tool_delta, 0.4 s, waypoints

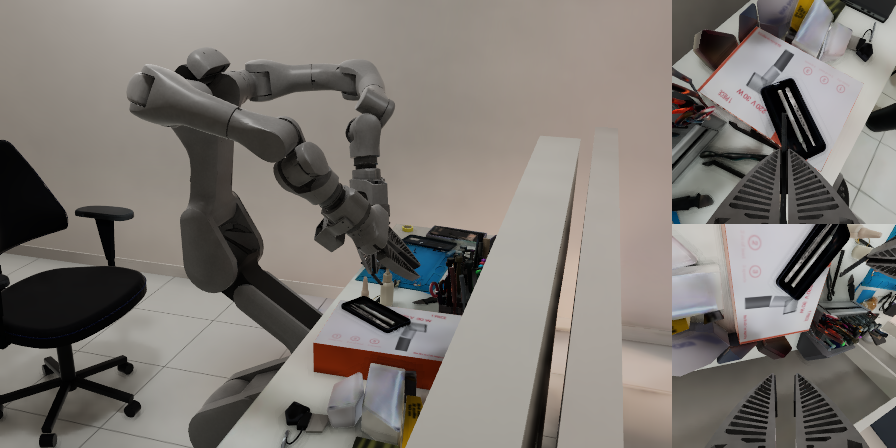R 157 593 1356, 67 71 23, 10 -40 91, 24. L 88 693 1590, 6 93 -36, -96 -4 -27, 6. Camera 852, 0 34 94, 100 0 0

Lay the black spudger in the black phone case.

R500500500500500500501 L551498530512499474497
